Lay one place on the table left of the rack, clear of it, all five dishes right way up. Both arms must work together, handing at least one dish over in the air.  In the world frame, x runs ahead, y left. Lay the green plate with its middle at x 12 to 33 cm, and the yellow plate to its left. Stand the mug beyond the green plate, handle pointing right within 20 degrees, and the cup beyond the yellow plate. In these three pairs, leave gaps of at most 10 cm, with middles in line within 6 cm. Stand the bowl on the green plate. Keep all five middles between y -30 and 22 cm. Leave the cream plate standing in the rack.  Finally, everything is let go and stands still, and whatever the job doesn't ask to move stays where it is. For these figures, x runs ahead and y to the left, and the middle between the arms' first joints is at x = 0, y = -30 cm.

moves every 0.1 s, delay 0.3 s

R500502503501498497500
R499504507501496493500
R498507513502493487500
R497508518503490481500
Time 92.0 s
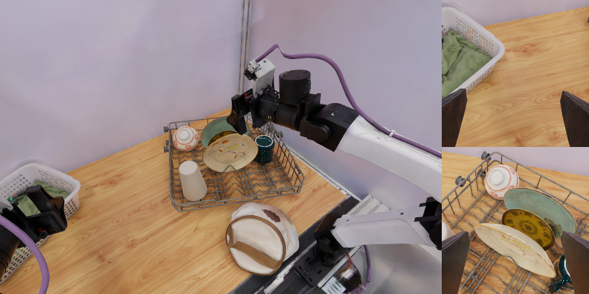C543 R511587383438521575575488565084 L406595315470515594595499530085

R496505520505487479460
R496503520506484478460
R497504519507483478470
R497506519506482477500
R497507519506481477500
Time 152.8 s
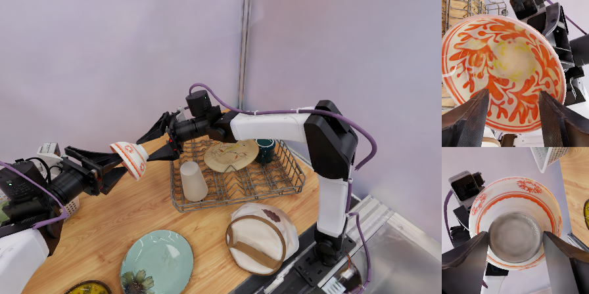C543 R446604361404526489527595485049 L437601349538513592526403504046

R500502499 L505472504509502502460
R500502499 L504473504509502502467
L501476503508501502500
L501478503508501502500
L501480502507501502500
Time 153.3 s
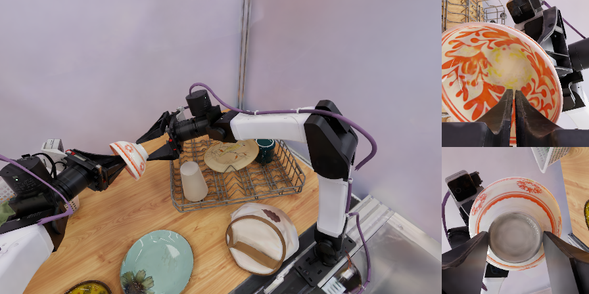C543 R446603361404526489527595486049 L439600351537513592526404503002

L501488501504501501500
R500501499500500500527 L502494500
R500501499500500500527 L502498499
R500501499500500500525 L502498499
L502499499
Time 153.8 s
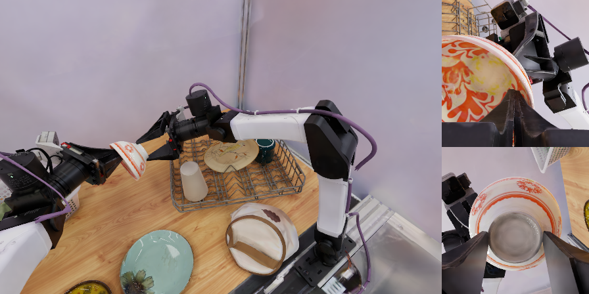C543 R446603361404526489527595486050 L438595352536507593528404497000

hold
hold
R501502499
R510502508
R519501516
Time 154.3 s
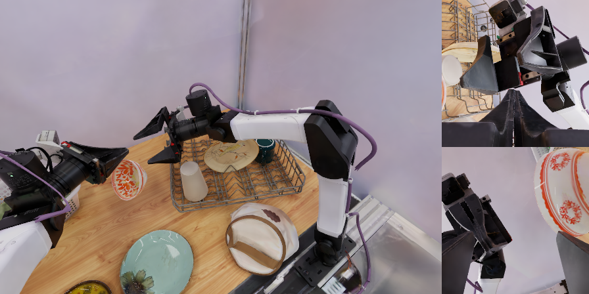C543 R445603361404525490526596487075 L439594352537507593528404496000

R532502521503502497500 L501503498499500502500
R543503523507504494500 L503506497497500504500
R550502519510504492500 L505508496496500506500
R552503512513504490460 L510514492493500511500
R552508509515505488460 L513518489490500515500
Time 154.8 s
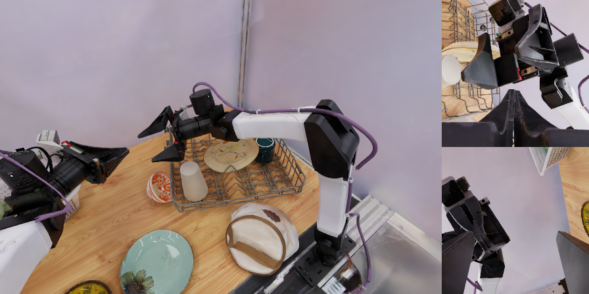C543 R448604363404526490527595486075 L439594352537507592528404496000

R545515507513505487468 L512517488490500516500
R546521509514507485494 L511519486489499519500
R548523511515508484500 L509524485488499520500
R544523510513508485500 L506525485488499518500
R546521511514509484500 L507526484487499519500
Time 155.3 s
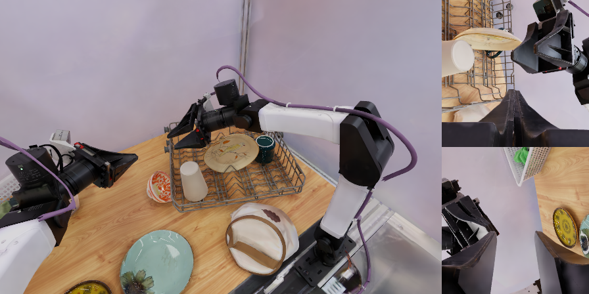C543 R466603369406534503534594500033 L444598350539518590537407502000

R547521512515509484500 L506526482486499521500
R543522511513508485500 L505523483487500519500
R546523513514508484500 L505522481487500520500
R547523513514508483500 L503524479486500521500
R543522512512507484500 L502523480487500519500
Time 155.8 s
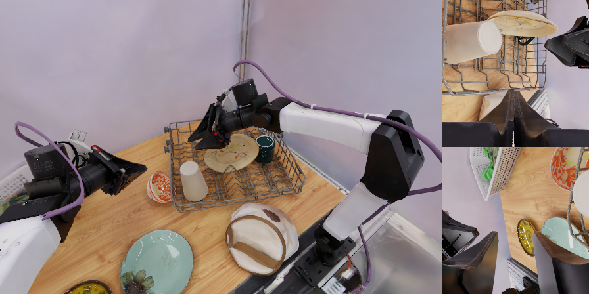C543 R480607372412544518547587513032 L450605347536536586554417512000

R546522512513508483500 L504522479486501520500
R548522513514508482500 L502522477486501521500
R544522511512508483500 L500520479487501519500
R546522512513508483500 L500523477486501520500
R548522513513509482500 L499524476484501521500
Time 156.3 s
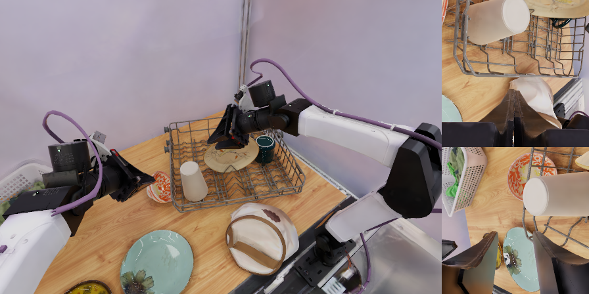C543 R494611375421551534560577523032 L454611343530553579569431520000

R543521512511508483500 L497522479486501519500
R546520513512509482500 L499524478485502520500
R548520514513509481500 L497530477483501521500
R543521512510508483500 L496529479483501519500
R546520513511508482500 L497530477482502520500
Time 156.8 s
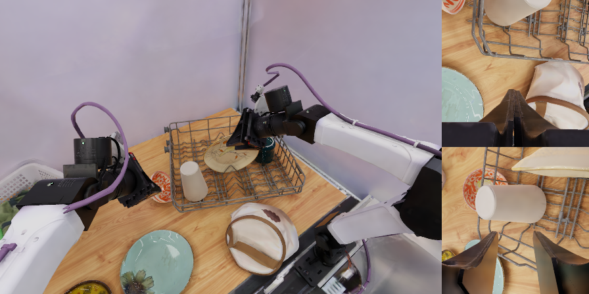C543 R508615379433555550573562529032 L459614337522566571582447523000

R547519515512509481500 L495531475481502522500
R541518512510508483500 L494527477484501520500
R543516515512509482500 L495528476483502521500
R544514518514509481500 L494529474482502523500
R538513516512508484500 L492525478484501520500
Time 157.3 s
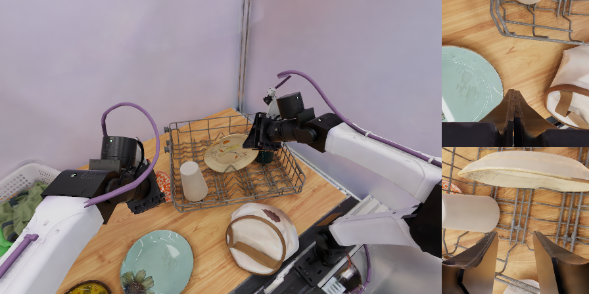C543 R522620382448557564585544530032 L462620332511578561591466526000

R539514519513509483500 L493527475482502522500
R540514523515510481500 L491528473481502523500
R534512520512508484500 L489523477484502520500
R531518523512509484500 L490525475484502521500
R527520527513509484500 L489526474484502522500
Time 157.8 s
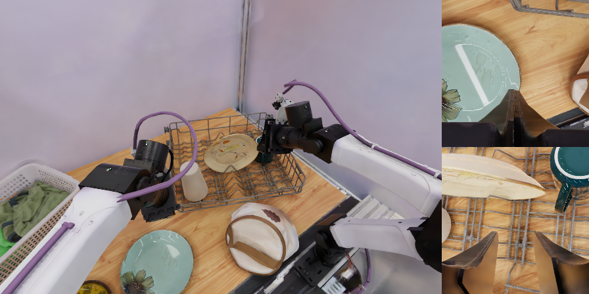C543 R534625386463554575593524528032 L466627327499587550596487525000

R524523526512509486500 L489524475485502522500
R518523521509507489500 L490531476485502521500
R511515517507506493500 L487532478486501519500
R507511513506505496500 L485533480488500517500
R505510510504504497500 L484534478488500516500
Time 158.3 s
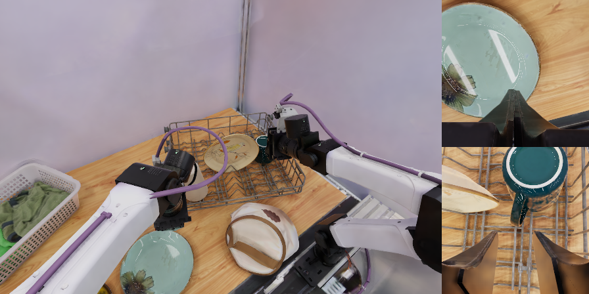C543 R542634392478550584597505523032 L468634322486591539598507521000

R505511507502503497500 L485530479489499515500
R504508505501502497500 L486526484491499512500
R504506503500502498500 L486522488494498510500
R504506502499502498500 L485522488494498509500
R504507501499502497500 L485521488495498508500
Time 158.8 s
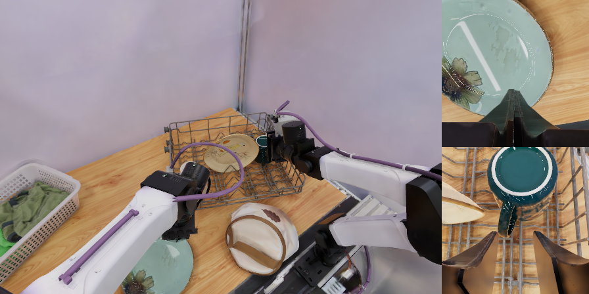C543 R543638396482545587598501520032 L469642319477592532597519516000

R505508500498502497500 L486521489495498508500
R505508500498502497500 L486521489495498508500
R504508500498501498500 L486519489495498508500
R503506499 L486517489495498508500
R502504499 L486514489495498508500
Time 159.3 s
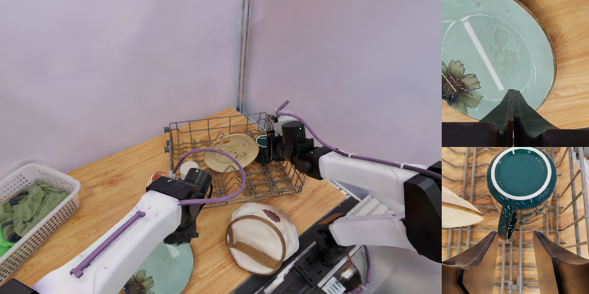C543 R543637397483544588598500519032 L469646318475592531597521516000

R502501500 L486512488495498508500
L486512488494498508500
L486512487494498508500
L488511488494498507500
L491507490495499505500
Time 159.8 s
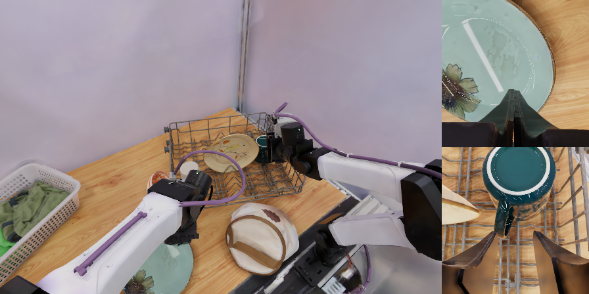C543 R544639396484546587598499519032 L468648319475591532596521516000

L494501493497499503500
L497499495
L498499496
L499499498
hold
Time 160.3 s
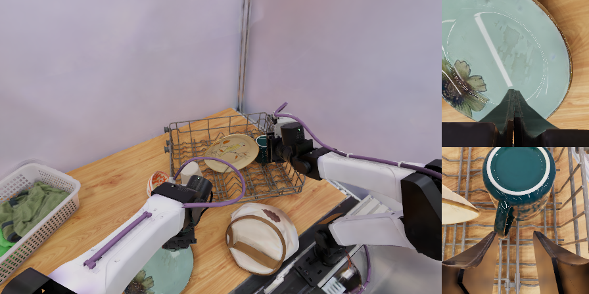C543 R544639396484546587598499519032 L465651316469591527595528517000

hold
hold
L501499501
hold
L501499501
L501499501
L502499501
L502499501
L502499501
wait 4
L494493509502502501527
L487487518503504503527
L480480528505507505523
L474474538507509507500
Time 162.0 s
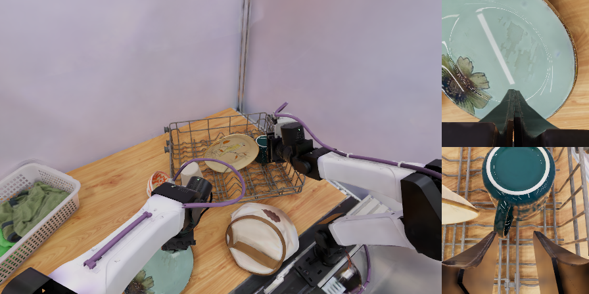C543 R544639396484546587598499519032 L465651315468591526594529517002

L469473542508510509500
L474479536506509509500
L475482537506509510500
L475484541506510511500
L473483546507511512500
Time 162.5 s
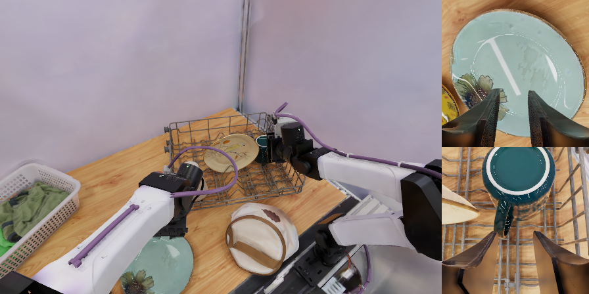C543 R544639396484546587598499519032 L459644323467588533594531512026

L476485541506509510500
L479487544506509511500
L482489548507509511500
L482491555508510512500
L483493547507508510500
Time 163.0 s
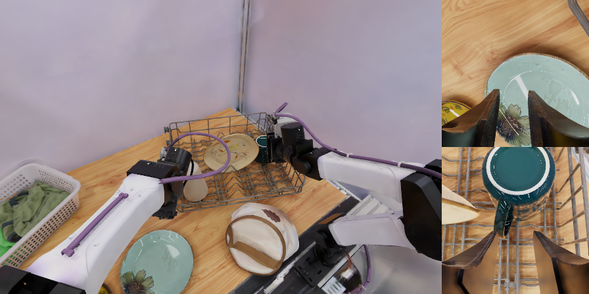C543 R544639396484546587598499519032 L452639335464583542592538505026

L486495548507508510500
L489496547508508509500
L492497548508507509500
L492498544507506508500
L491497539507505508500
